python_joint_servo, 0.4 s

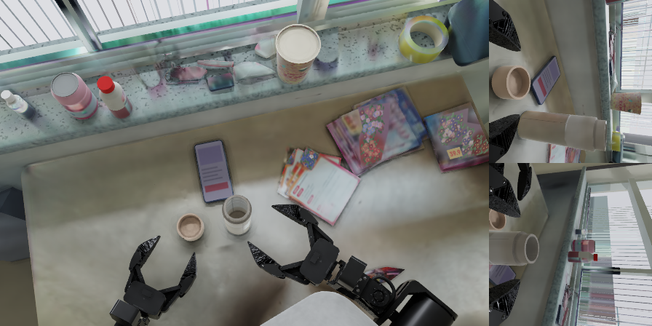R joints 37 -33 18 -125 -9 -10 10, 313 -48 193, 74 66 -12, 67 -75 1, 84. L joints 1 60 -65 -98 31 -35 17, 329 135 75, 76 -60 -24, -62 -79 0, 84. Camera 190 12 1021, 29 -7 -95, -23 -97 0
right.servo_j([0.651, -0.583, 0.314, -2.178, -0.164, -0.178, 0.166])
right.gripper.move(0.084)
left.servo_j([0.012, 1.046, -1.134, -1.707, 0.547, -0.609, 0.288])
left.gripper.move(0.084)

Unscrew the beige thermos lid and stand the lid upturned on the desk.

right.servo_j([0.654, -0.579, 0.313, -2.178, -0.161, -0.171, 0.167])
left.servo_j([0.014, 1.044, -1.135, -1.705, 0.545, -0.608, 0.292])
